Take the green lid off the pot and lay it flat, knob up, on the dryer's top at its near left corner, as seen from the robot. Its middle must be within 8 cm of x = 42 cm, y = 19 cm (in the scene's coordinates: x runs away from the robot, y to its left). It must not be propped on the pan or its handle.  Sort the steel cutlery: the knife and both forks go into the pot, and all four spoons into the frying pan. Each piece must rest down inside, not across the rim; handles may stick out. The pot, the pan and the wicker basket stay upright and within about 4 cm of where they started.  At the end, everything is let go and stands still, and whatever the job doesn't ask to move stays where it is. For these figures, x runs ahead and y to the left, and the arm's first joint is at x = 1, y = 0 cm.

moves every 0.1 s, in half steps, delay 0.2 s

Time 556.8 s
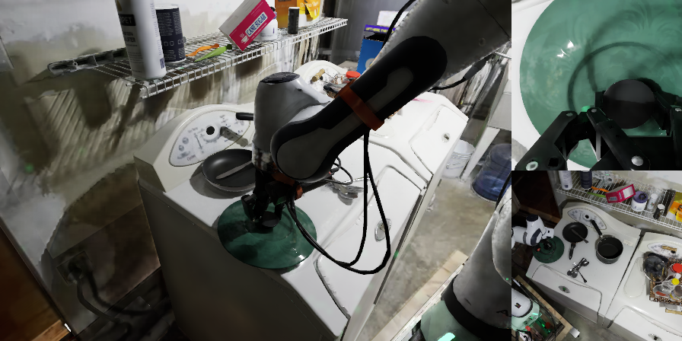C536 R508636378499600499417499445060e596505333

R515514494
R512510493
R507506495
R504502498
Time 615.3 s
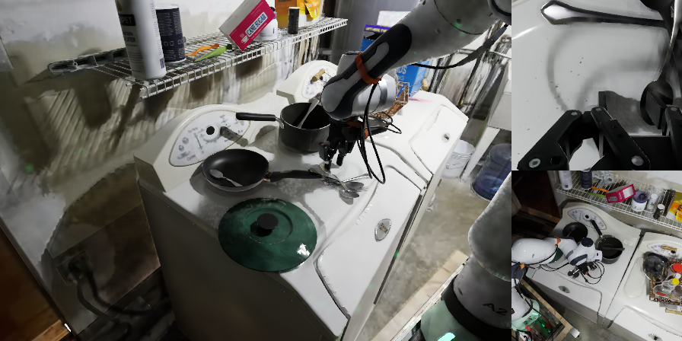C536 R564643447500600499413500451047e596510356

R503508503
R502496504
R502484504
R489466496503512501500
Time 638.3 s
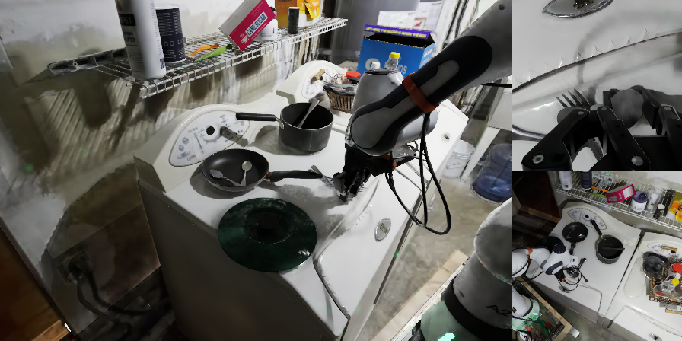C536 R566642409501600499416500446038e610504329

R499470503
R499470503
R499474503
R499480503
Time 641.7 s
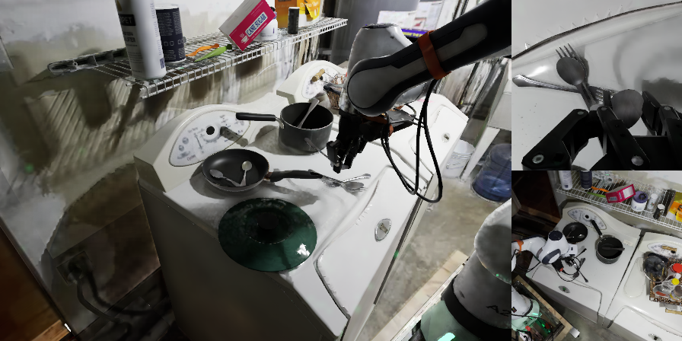C536 R555619412499600503417501445037e614505319

R400504507493508499490
R395506509493508499490
R392506513495508498490
R392506513495508498490
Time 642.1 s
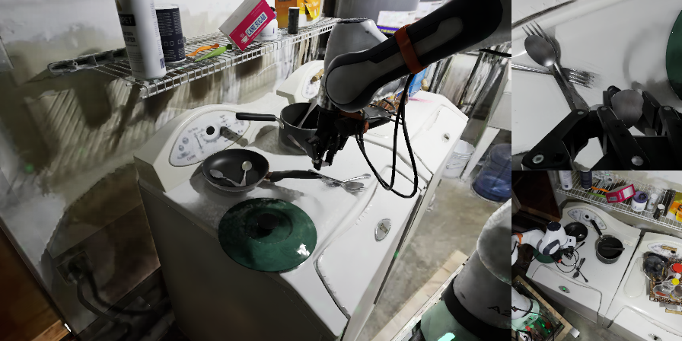C536 R541619413500600503416501446037e609504325

R392506513495508498490
R393504514496508500490
R395504514496508500490
R393504514496508500490
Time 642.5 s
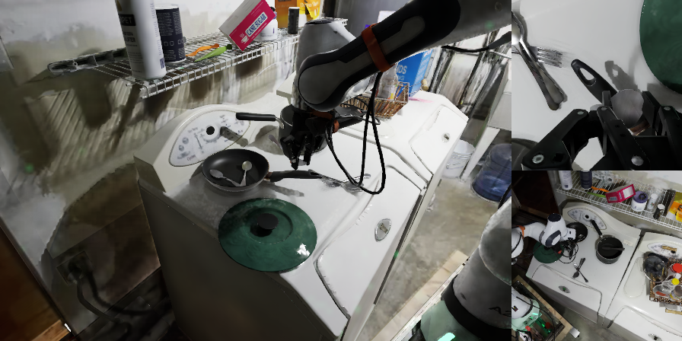C536 R527620415500600502415501447037e601504333

R393504514495508498490
R395504514497508497490
R399514514496508495490
R402522515496508495490
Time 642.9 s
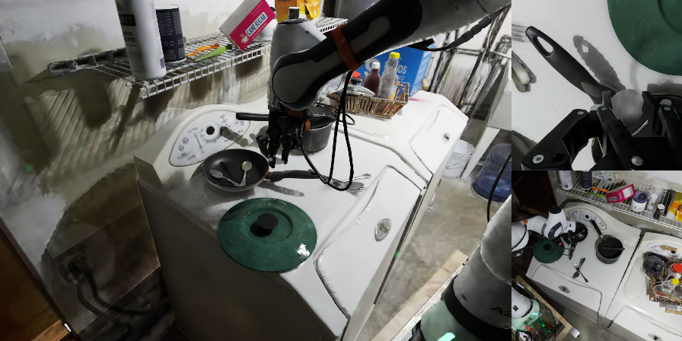C536 R511620417498600502414499448037e594506341

R409528516497508493490
R434544514499506492490
R459554511499504492490
R477556508501504493490
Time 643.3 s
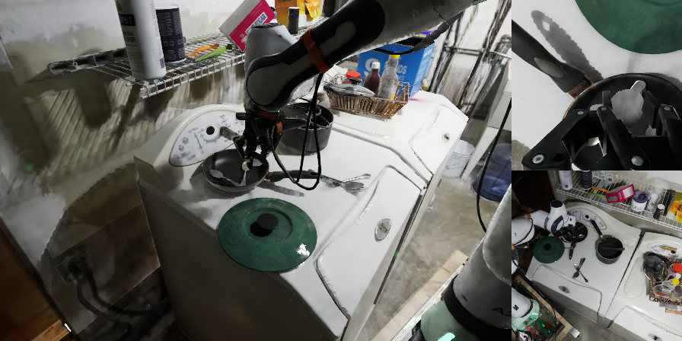C536 R498624418497600500413497450037e586509349

R486550508502504495490
R490538507505504496490
R492528506505504496490
R493520505505504496490
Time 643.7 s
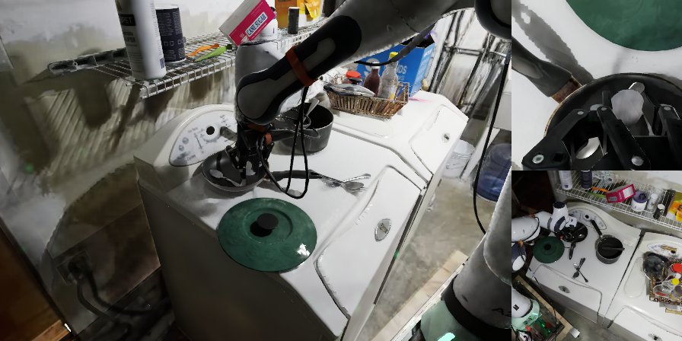C536 R496634419499600498413498450037e581513354

R495518502505502496490
R495516502505502496490
R495518502505502496490
R497518503505504496490
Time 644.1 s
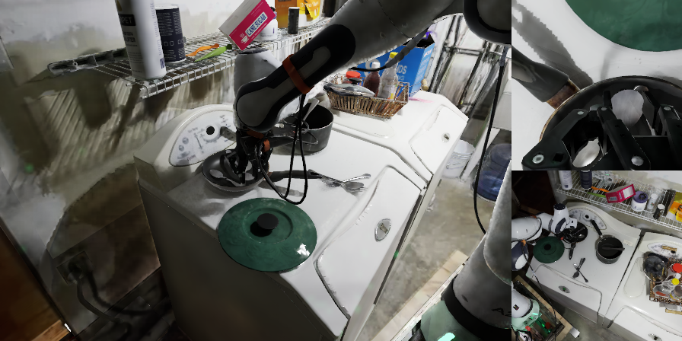C536 R495637419499600498413498450037e579514356

R497516503505504496490
R499510503503504497490
R501506502503504497490
R501504502503502497490
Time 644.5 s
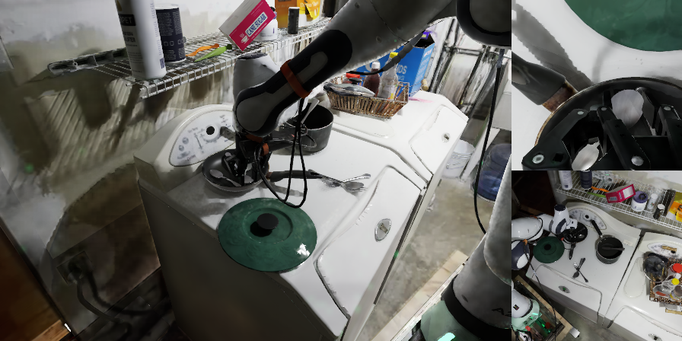C536 R495639419498600499413498450037e579514357

R501504502503502497490
R501504502503502497514
R501504502503502497511
R500504500503502497511
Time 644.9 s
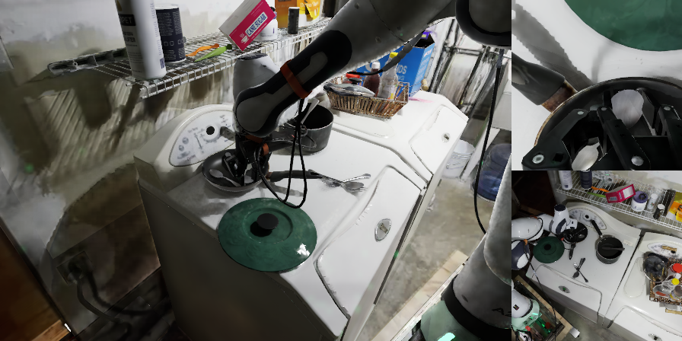C536 R495639419499600499413498451037e579514357

R503504501501502497505
R503502501
hold
hold
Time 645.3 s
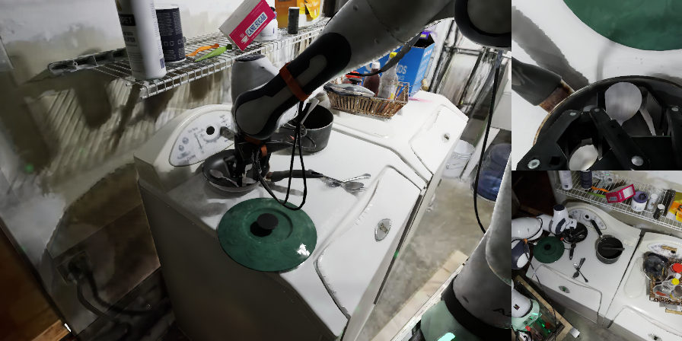C536 R495639419500600500413500451049e578515357

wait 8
R504464498499498498500
R504428498499494498500
R535400500500488500500
R563380499501480502500
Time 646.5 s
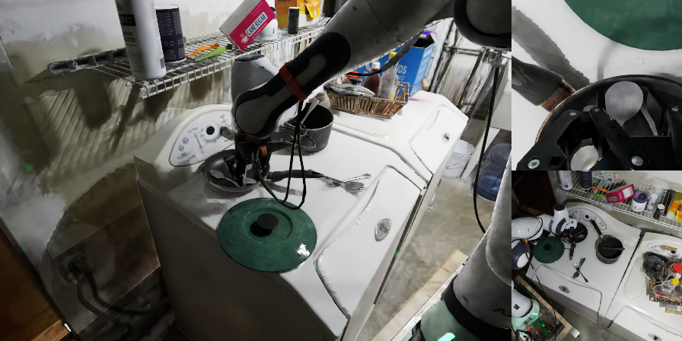C536 R495638419501600499412501452049e579514356

R591404497502478504500
R609434494500478504500
R614464487498480505500
R586484482498486505500
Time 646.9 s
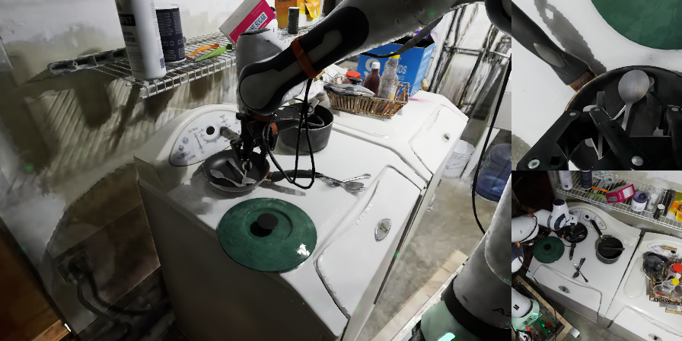C536 R504624422503600501417503444049e585510350

R581490480497486508500
R581488482497484508500
R592486486500482509500
R571486488500486511500
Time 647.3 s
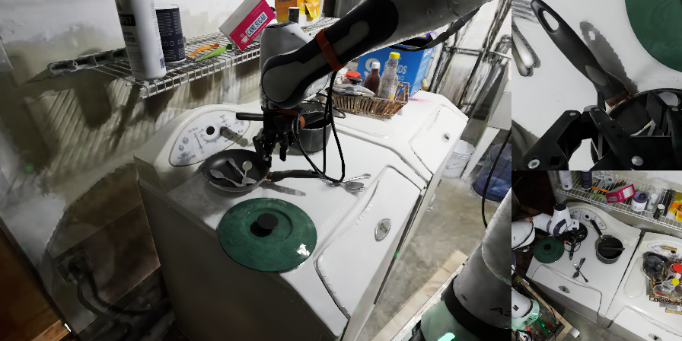C536 R517623421504600500421503439049e592507345

R575484487502486510508
R578484488502484510508
R589486489502482510505
R568488490503486512500
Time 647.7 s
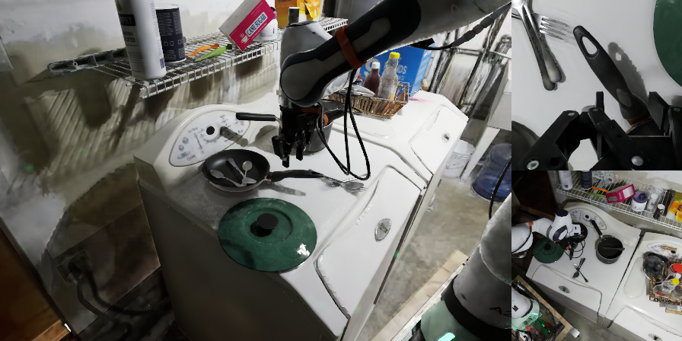C536 R529622421505600499425503434057e597505340

R570488491503486512500
R574488489503484512500
R586488491503482512500
R567488493503486512500
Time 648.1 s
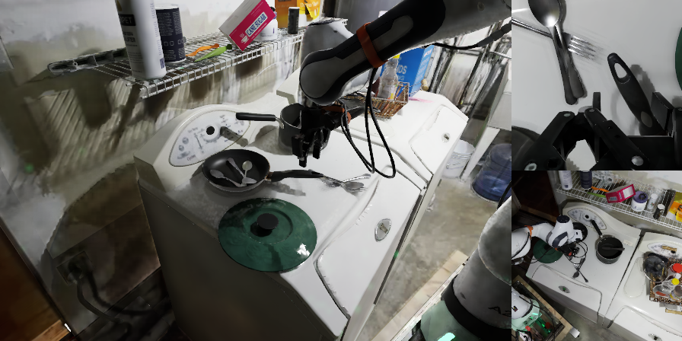C536 R540622421505600499429503429057e602504336

R570486491505486511500
R573488492504484509500
R586488493504482509500
R567490494506484508500
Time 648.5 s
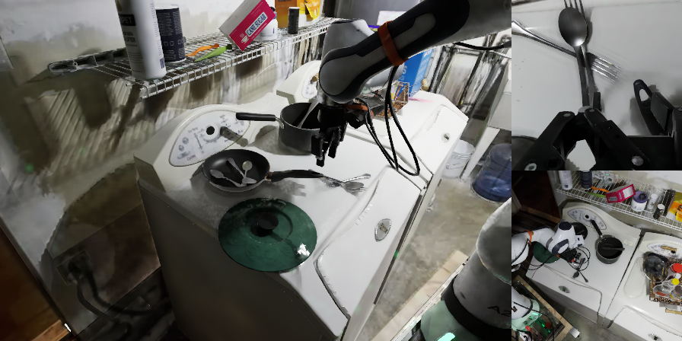C536 R551621421504600498434501425057e607504331

R574494494506484508500
R578498494507480506500
R585504495507480506500
R568502496507482506500
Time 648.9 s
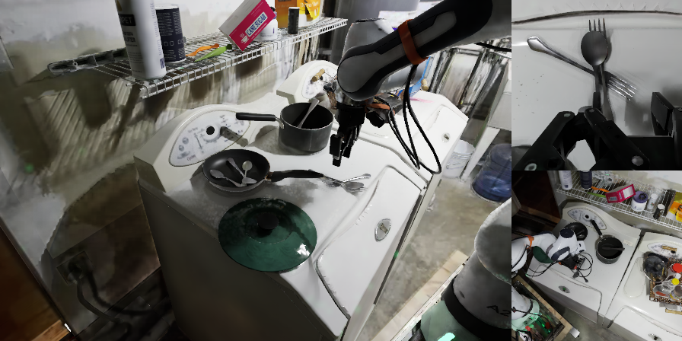C536 R562621421502600497438499421057e611504327

R547516497507488506500
R525526498509490505500
R514534498509492505500
R513536499508494503500
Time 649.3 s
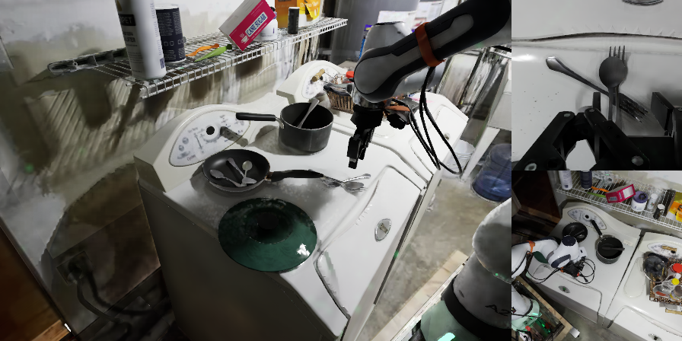C536 R571623421502600497442498418057e614504325

R512532503508494503500
R512528508506494504500
R510524509506494504500
R510522509506496504500
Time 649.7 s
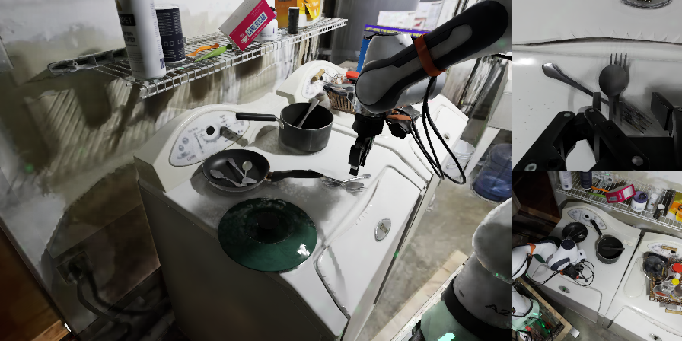C536 R572628420502600497443499418057e613504326

R510522509506496504500
R510520509506496504500
R508514509508496503500
R506508508508496503500
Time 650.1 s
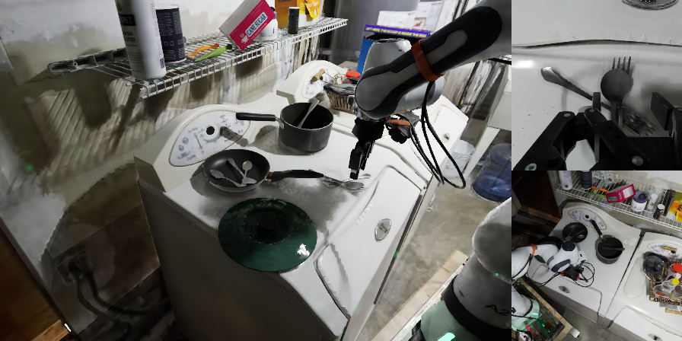C536 R572631420502600497443499418057e612504328

R506504508506496504500
R505502507506496504500
R505502507506496504500
R505502507506496504500
